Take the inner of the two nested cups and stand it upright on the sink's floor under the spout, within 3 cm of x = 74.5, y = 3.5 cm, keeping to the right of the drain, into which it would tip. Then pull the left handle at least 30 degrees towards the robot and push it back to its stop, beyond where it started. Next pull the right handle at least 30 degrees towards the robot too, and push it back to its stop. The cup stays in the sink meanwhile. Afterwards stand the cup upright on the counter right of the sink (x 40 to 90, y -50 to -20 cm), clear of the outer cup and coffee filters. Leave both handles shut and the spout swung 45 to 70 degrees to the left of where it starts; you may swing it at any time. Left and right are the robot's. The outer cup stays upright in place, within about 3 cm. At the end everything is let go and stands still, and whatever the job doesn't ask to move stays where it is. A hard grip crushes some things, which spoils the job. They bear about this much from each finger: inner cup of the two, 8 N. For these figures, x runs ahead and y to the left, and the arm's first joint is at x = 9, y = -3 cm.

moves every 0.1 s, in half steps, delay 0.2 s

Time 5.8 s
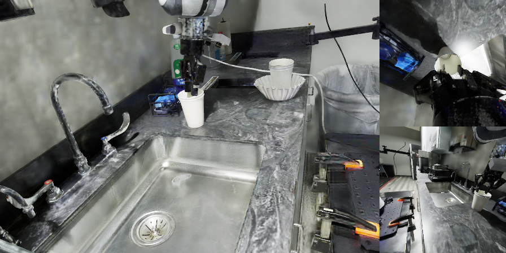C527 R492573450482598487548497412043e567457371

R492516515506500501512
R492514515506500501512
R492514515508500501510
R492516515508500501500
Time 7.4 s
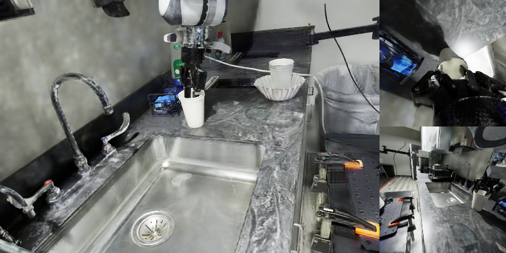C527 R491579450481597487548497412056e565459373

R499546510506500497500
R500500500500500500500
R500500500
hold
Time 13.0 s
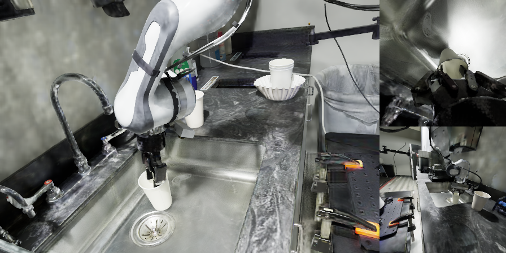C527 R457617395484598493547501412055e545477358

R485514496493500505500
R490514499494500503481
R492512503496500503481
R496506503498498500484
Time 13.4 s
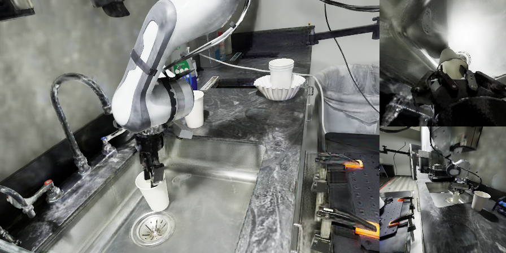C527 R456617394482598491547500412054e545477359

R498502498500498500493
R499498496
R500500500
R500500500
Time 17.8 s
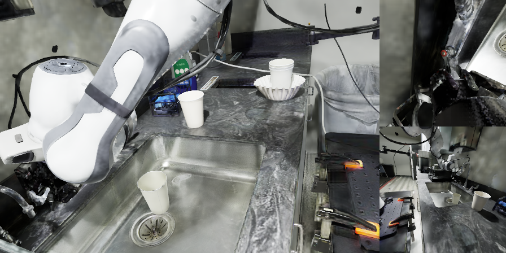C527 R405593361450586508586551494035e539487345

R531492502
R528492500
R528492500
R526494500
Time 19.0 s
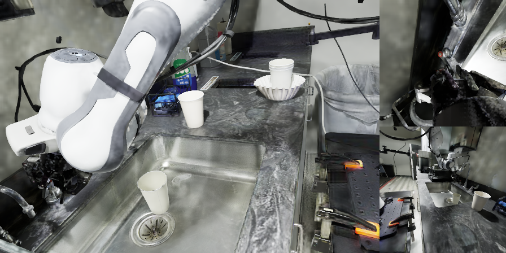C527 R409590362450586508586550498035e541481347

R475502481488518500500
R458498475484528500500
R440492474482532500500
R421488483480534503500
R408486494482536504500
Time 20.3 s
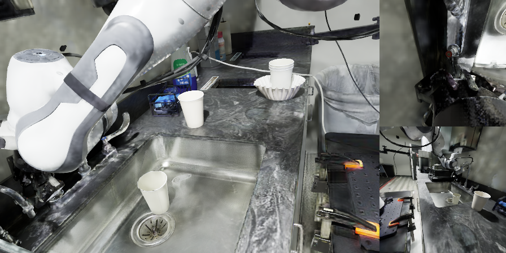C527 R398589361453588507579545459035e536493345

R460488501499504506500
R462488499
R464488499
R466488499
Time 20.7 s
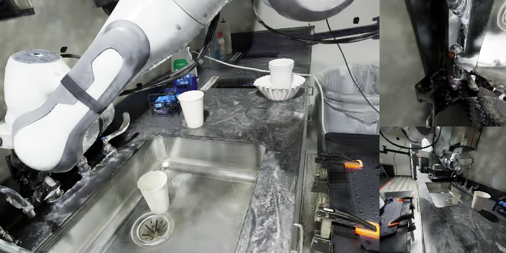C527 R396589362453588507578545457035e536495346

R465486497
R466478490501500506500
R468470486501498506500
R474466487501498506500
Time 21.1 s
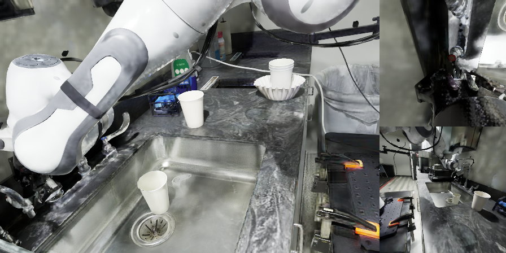C527 R395592364453588507577545455035e535498346

R481466491501498506500
R487474496
R494484501
R494484503
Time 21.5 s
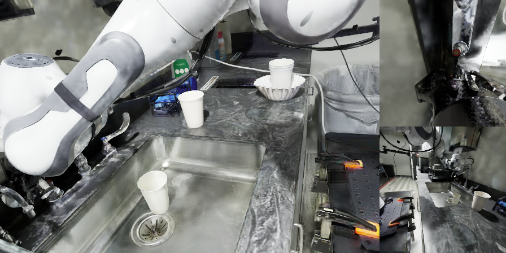C527 R392590362452588507577546456035e534500345

R494484503
R508500497
R521516491
R525514491
R531510490
R539498491
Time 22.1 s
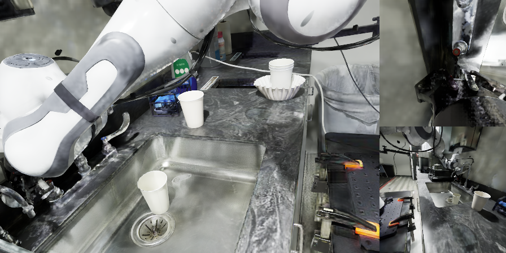C527 R392590361451587507577547456035e534500345

R548488494
R558472494
R564462495
R582440493503494494500
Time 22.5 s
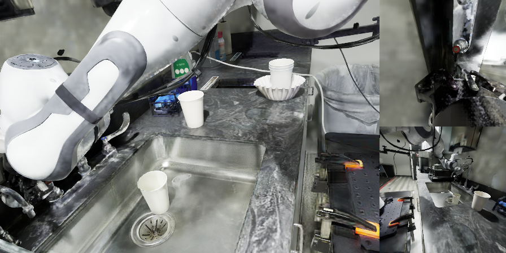C527 R392588360449586508576549456035e535497344

R600422492509486493500
R638432479504488487500
R673454464500492484500
R700474455495496480500
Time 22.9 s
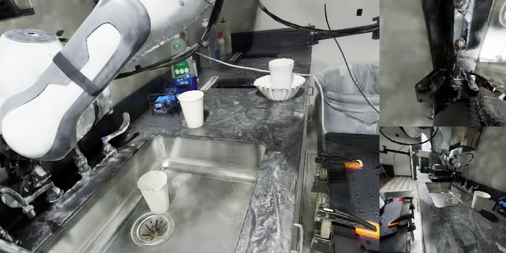C527 R396577360448585508576550458035e540486343

R713486451495498480500
R721488462493500481500
R724486473491502481500
R721482506485506482500
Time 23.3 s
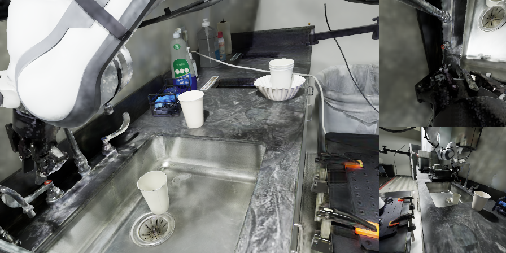C527 R413568355452588506578545456035e551469341

R716478531480508485500
R700478562476510485500
R684480578474510487500
R667482586474506487500
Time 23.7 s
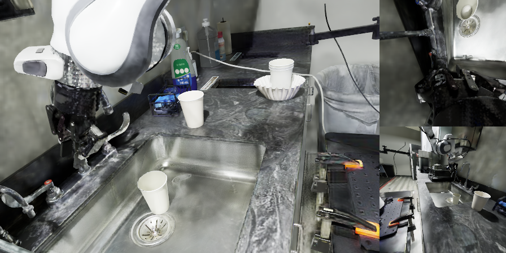C527 R435562358457590502577537448035e566454344

R653484588474506487500
R619488591472504488477
R588490597470504488477
R538498598471502492480
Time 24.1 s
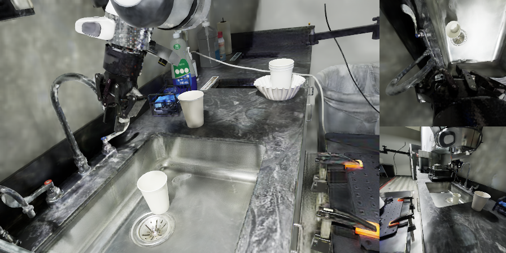C527 R452556378459591494572528436033e579447353

R493506598473500494489
R461514584477498493500
R441528573481498493500
R444538530485496492500
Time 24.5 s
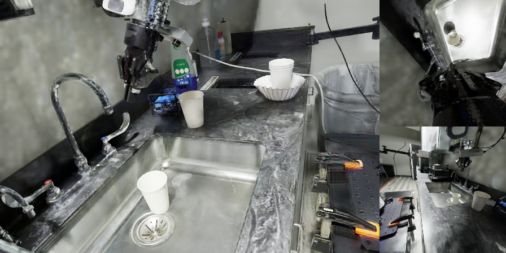C527 R457549397459590483567517428011e580447358

R451542495489494493500
R467540438489496493500
R482534397487500492500
R493530374481510491500
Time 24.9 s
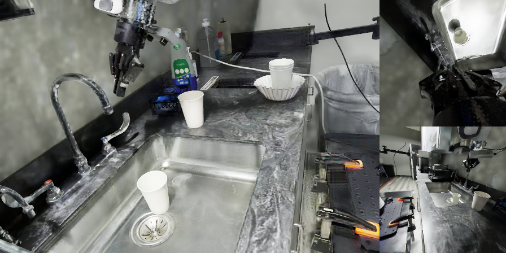C527 R447549405459589479565512425011e571452362

R498526367475520491500
R502526379472526490500
R503528389472530490500
R500530397472530488500
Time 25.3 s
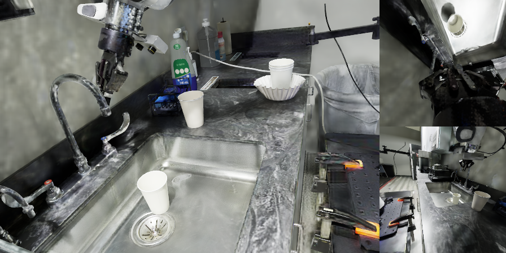C527 R441550391459587473560503420011e569453359

R494530400470530486500
R490532409472526486500
R484534415474524485500
R478534426478520487500
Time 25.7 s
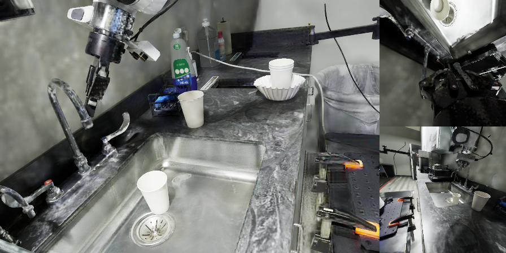C527 R437549378456584467546489412011e568453357

R475532433478518487500
R476532441480516489500
R479532446482514488500
R490532459488508489500
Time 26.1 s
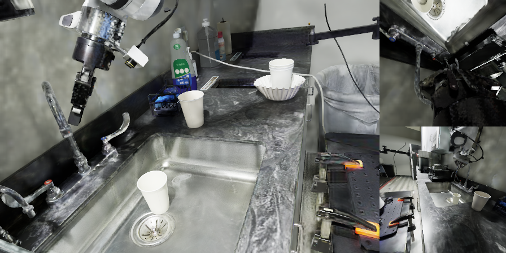C527 R432549371455581463534477409011e565455356

R501530466493502491500
R510530472495498493500
R515528474495496493500
R517528476497496494500
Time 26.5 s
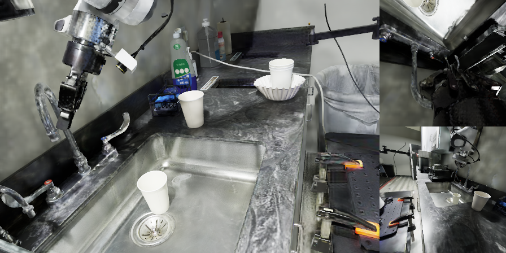C527 R428550368454580462528472408011e563457356

R519528475497496494500
R517526479497496494500
R516520486
R515510494
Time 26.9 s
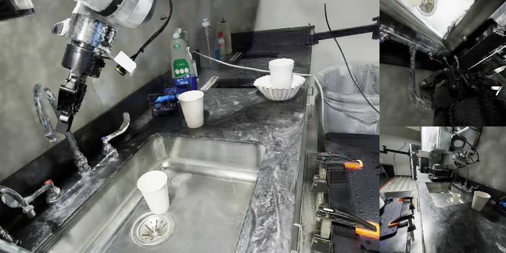C527 R428551366456580461528471409011e562457355

R512502502
R511498505
R508496503
R506494501
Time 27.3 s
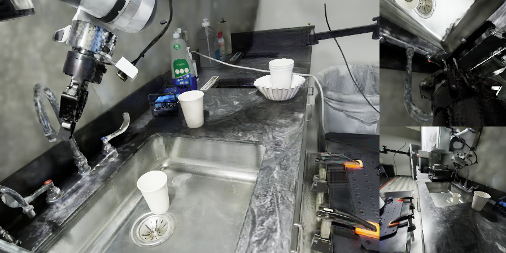C527 R429554364457581460528469409011e561458355

R506494499
R506494499
R506496499
R504498499
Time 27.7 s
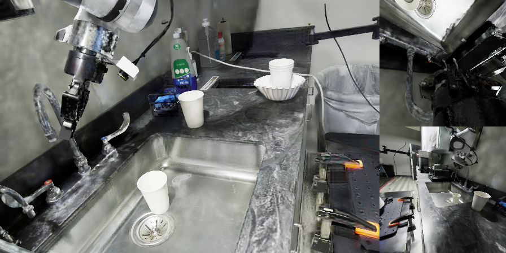C527 R429554365457581459528469409011e562458356

hold
hold
hold
hold
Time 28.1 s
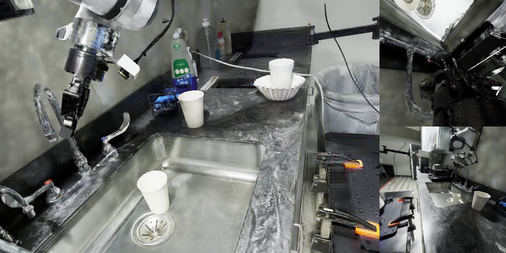C527 R430553364457581459528469409011e562457356

hold
R518510528512500500500
R538518553522498501500
R559528591536500501500
R572532615547500504500
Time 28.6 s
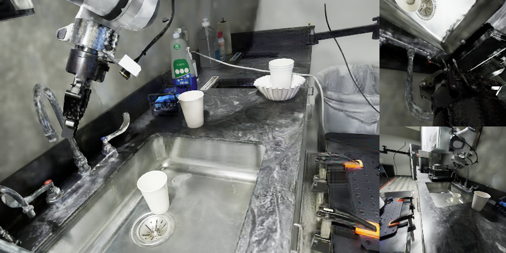C527 R431554366458582461529471409011e563457356

R564532627553500501540
R552528628554496497540
R525524628554494493540
R506520630553494491538
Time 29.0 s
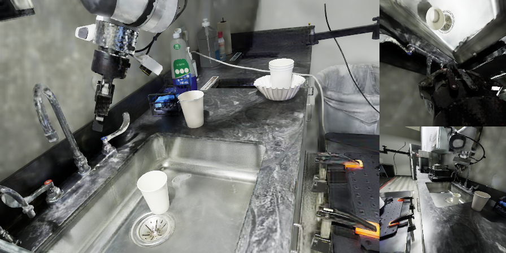C527 R441559383460589479531492405019e566454356

R490520635553496491530
R478524638555498490521
R467528642555498490512
R459528643557498490500
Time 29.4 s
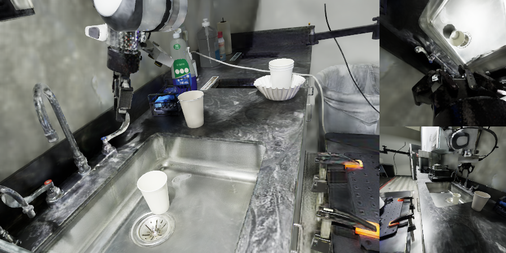C527 R447562403467594501537514408054e566455357

R455528627552498493500
R455526611548498494500
R451542583534498497500
R446554564522500501500
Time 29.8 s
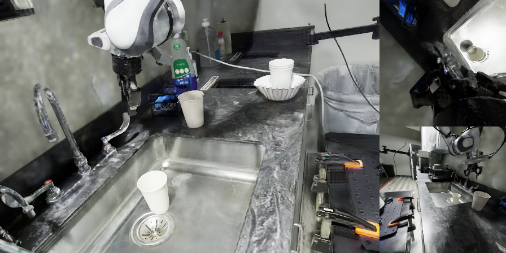C527 R447566423473594523541533415062e559460356

R446566548515502504500
R445572544511502507500
R452560531507502507500
R458548520505502509500
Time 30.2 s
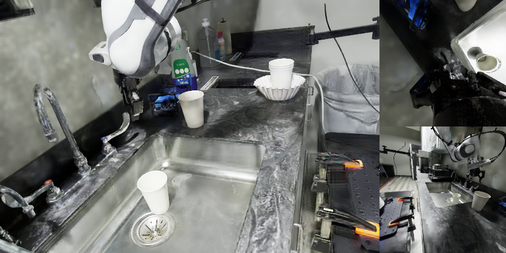C527 R445575431476592532544539419062e552467356

R475524493502510512500
R489508467498518516500
R498498440496526519482
R507494420495530519482
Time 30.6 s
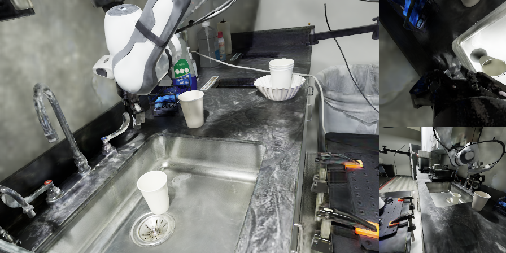C527 R444583433477591533543540419062e548472357

R507492404492532517485
R504490398492532517494
R497490420494526517500
R494488444496520515500
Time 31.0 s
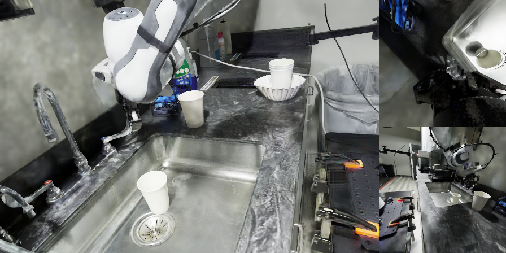C527 R445584423476591533530540413044e549470351

R497488494501506510500
R501488536505496503500
R492488576508484499500
R481488599510474497500
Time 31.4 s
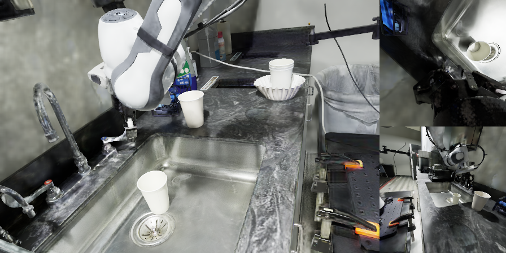C527 R445584415476591533523539411044e550468347

R456488605512468496500
R435488600511466494500
R422494579511470494500
R417502560509474495500
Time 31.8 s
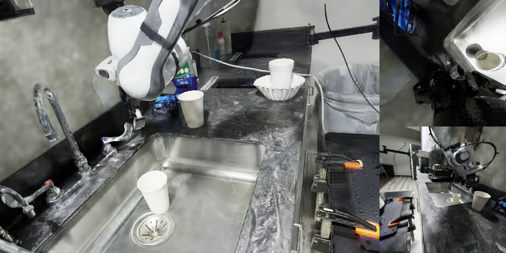C527 R446582428475591533535540415044e550469354

R425508539507480495500
R435510525506486497500
R450508515506492499500
R461506509504496501500
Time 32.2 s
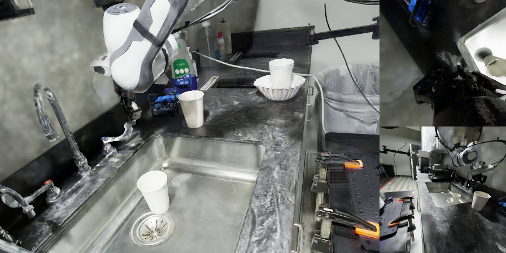C527 R440581437474591533546542422044e547474361

R468504504
R472502504
R474500504
R476500505
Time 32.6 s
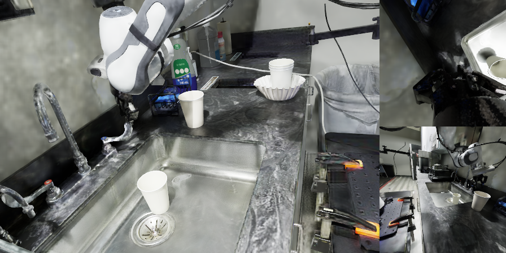C527 R437582438474591533548542423044e546477362

R480502505
R486504504
R492504503
R496502501
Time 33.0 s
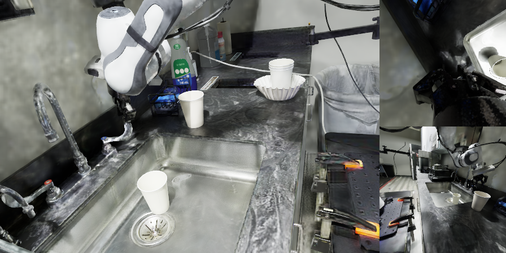C527 R435582438473590534548543424044e545478362

hold
hold
R502496498
R502498498
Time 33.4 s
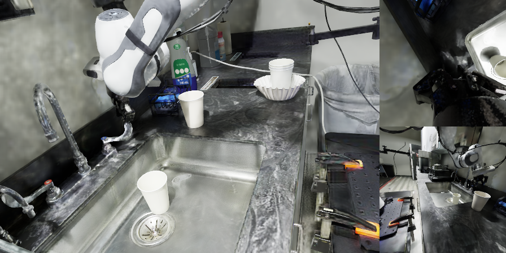C527 R434583439473590534549544424044e544479362

R502498498
R504498497
R502498498
R502498498
R502498498
R502498498
R504498497
R504498497
R504498497
R504498497
R504498497
R509472495498502500518
R515446490498506502518
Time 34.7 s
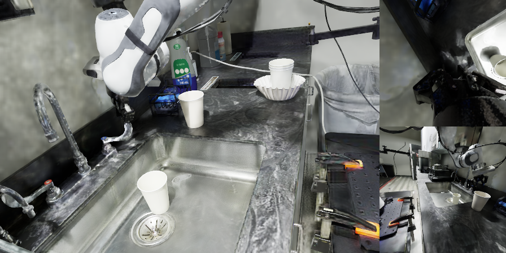C527 R434582439473590534548543424044e545478362

R527416476497512505515
R538396465495518505506
R551416428493524507500
R559442399493530507500
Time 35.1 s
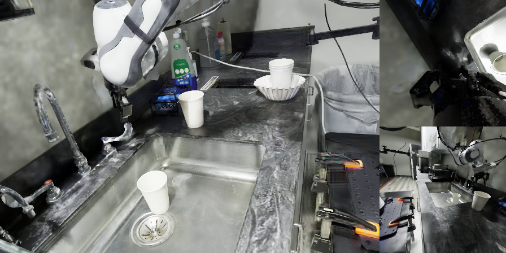C527 R434575438472590534544543421062e547475361

R561480385493530507500
R559504385493530507500
R546534423497522506500
R529552462503514506500
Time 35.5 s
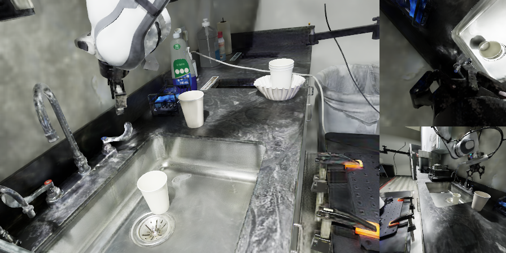C527 R439565424473591532530540413062e553465353

R514568500506506503500
R501578520508502503500
R487578526509500505500
R479578525507498505500
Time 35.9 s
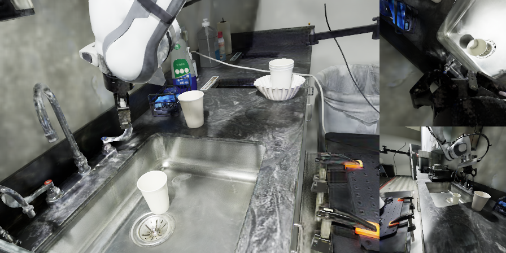C527 R444572414475592531523537410062e555463348

R477556535506494503482
R476534548508488501482
R471512569510480499485
R469502583514472496494
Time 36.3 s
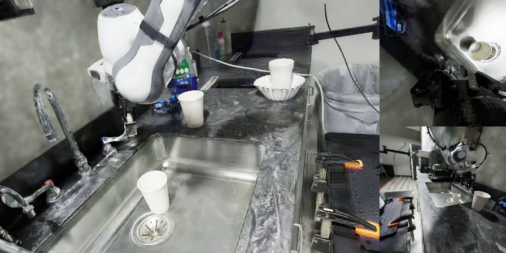C527 R445582417476592532523538410054e551467350

R460500592513468494500
R450500596515466494500
R441500587515468492500
R436502575515470492500
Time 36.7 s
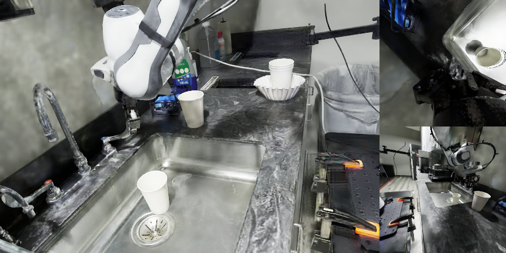C527 R443583426475591532533539414044e550470356

R441506554513476492500
R449510541511482494500
R461512527510486497500
R470512520508490497500
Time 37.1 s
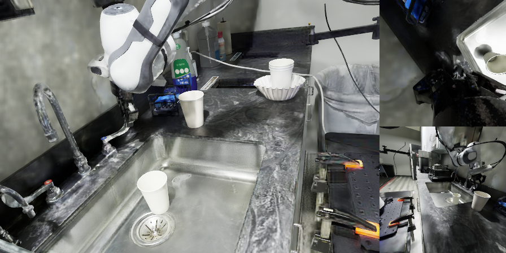C527 R438581435474591532544541420044e548474362

R476510517506492497500
R480508515506494499500
R480508517506494499500
R480508517508494499500
